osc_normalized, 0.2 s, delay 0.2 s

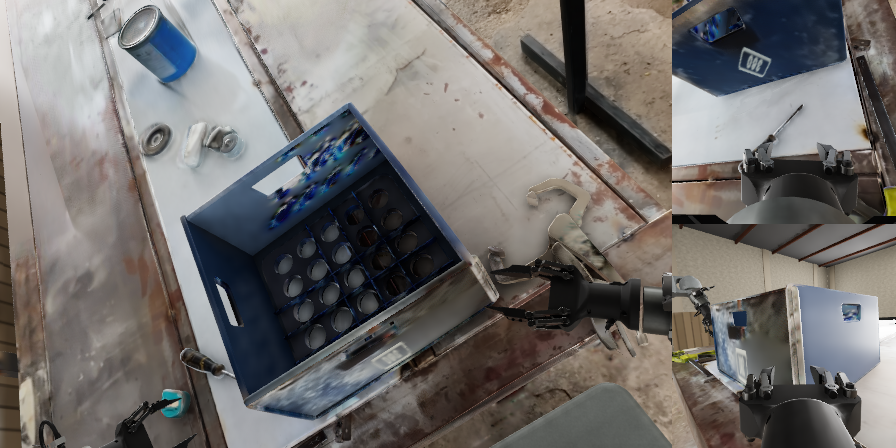R 378 -132 110, 66 75 -4, 75 -66 -4, 56. L 489 455 115, 33 -43 -84, -92 6 -39, 70. Camera 120 -111 863, 57 16 -81, -40 -81 -44

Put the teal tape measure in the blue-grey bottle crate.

[0.000, 0.000, 0.000, 0.000, 0.000, 0.000, -0.25, 0.138, 0.151, -0.005, 0.290, 0.038, -0.159, -0.79]
